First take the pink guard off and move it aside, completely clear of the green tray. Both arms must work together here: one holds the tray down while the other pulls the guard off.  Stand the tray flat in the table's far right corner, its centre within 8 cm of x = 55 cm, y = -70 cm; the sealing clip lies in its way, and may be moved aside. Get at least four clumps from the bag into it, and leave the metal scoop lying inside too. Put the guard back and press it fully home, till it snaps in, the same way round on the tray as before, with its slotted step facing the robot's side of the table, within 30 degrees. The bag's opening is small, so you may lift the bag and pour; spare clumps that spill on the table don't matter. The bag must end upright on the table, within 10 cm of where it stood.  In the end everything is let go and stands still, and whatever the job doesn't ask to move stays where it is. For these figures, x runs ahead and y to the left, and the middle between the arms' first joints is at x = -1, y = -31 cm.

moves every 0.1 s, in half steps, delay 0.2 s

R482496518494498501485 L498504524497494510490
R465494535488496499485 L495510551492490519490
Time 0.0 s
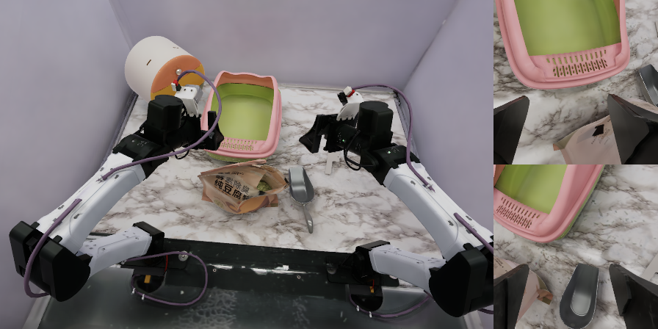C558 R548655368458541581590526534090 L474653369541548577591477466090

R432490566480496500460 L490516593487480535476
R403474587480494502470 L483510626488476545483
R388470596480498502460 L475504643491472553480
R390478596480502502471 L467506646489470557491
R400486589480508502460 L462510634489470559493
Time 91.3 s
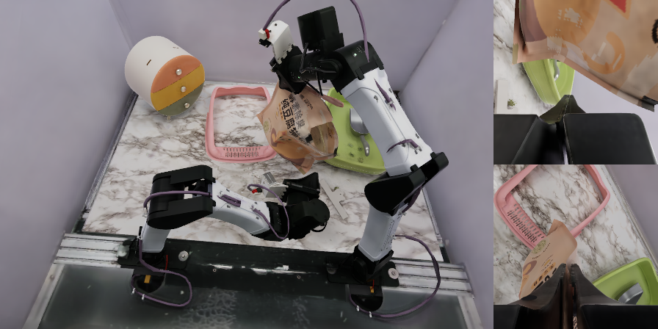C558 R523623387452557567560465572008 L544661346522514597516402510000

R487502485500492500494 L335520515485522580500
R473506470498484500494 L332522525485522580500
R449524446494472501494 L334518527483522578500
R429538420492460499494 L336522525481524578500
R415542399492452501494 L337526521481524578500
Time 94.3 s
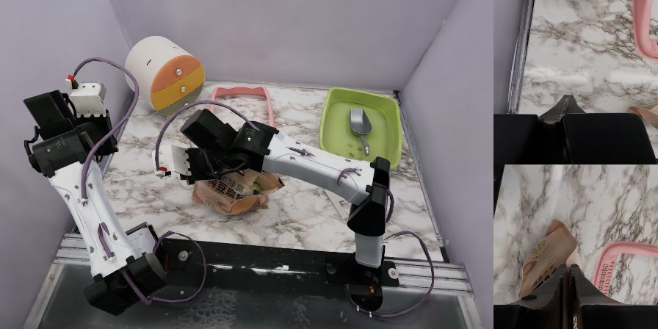C558 R469654336432571518480459589008 L417640354496559581600500505000

R522522498501500486494 L502498504
R518514496499500490494
R514508495497500492494
R510502495
R506500495
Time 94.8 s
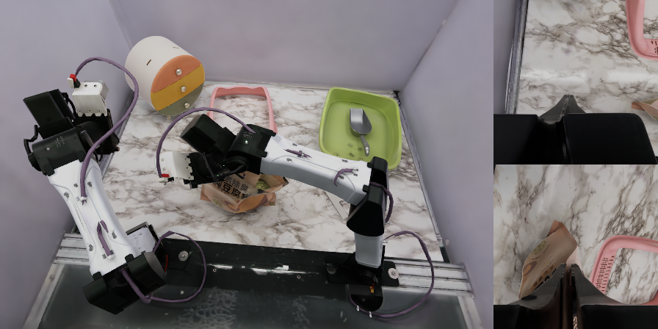C558 R471657337436575518477459588008 L418640355499558581600499502000

R506500495
R506500495
R506500495
R506500495
R506500495
R504500496
R504500498
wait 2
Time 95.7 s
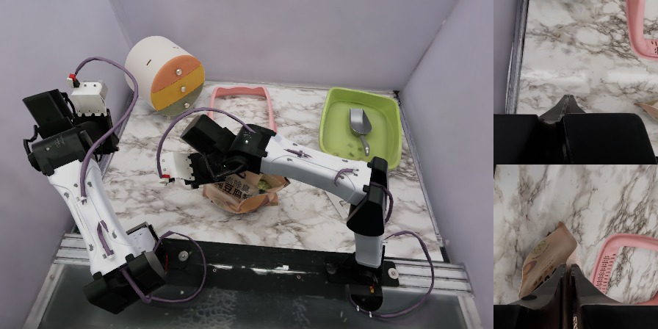C558 R472657336438576518477460589008 L418639355499558581600499502000

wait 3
R496500498
R496500498
R496500498
R496498498500500502540
R496500498500500502540
R494500499500500502540
R496508496498498500510
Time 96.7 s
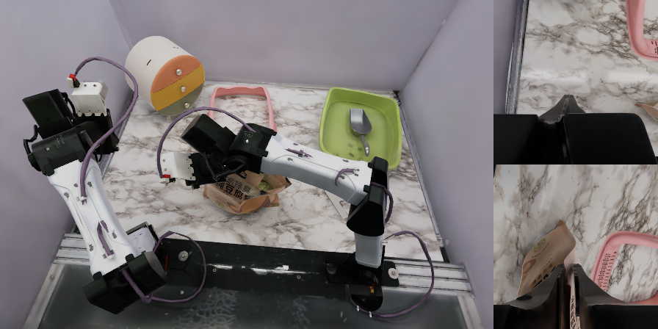C558 R472656337438576519478459588045 L418639355499558581600499502000

R495510494496498500506
R495510494
R495510494
R496510496
R498510496
R513490491
R529468487
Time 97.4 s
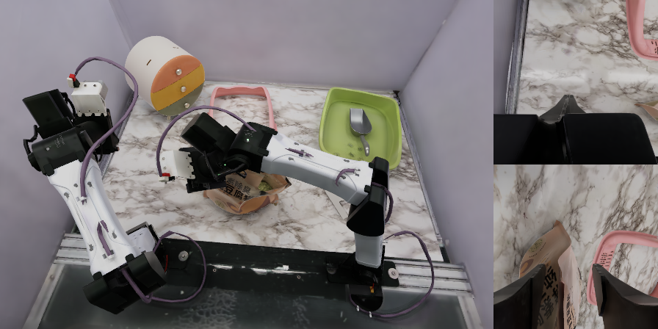C558 R472655337438575520478458588053 L418639355499558581600499502000

R543422484497508508500
R555372481498518518500
R542336502497538538500
R528320524499554552500
R532362567500570548500
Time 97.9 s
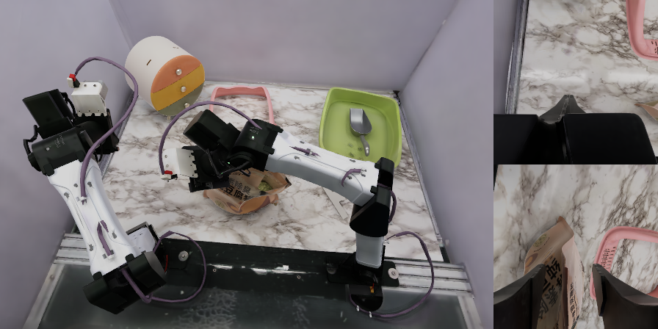C558 R476643335433570523488459590053 L418639355499558581600499502000

R538410609499582538500
R556460650500588524500
R570484674502592518500
R574514678501590510500
R573538668500584504500
